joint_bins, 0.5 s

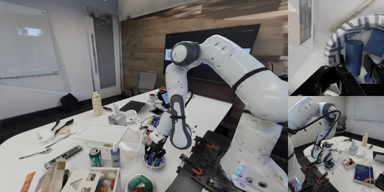R joints -5 54 4 -144 -23 210 -114, 403 97 29, 20 24 -95, -72 -62 -31, 38. Camera 78 553 654, 62 -71 -34, -75 -67 3

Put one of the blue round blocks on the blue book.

127 128 129 128 129 128 127 109
